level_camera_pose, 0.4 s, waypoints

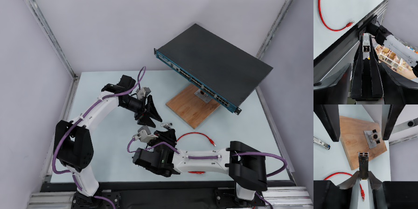R 38 751 370, 13 19 97, 58 -81 9, 12. L -24 714 402, 82 56 -12, 57 -82 9, 45. Camera 925, -2 83 56, 100 3 0
R509688343513519597558419509012 L494679350582556488557418509045

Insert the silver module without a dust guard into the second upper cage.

R509688342513520597557419509000 L503684349582557493558419509046
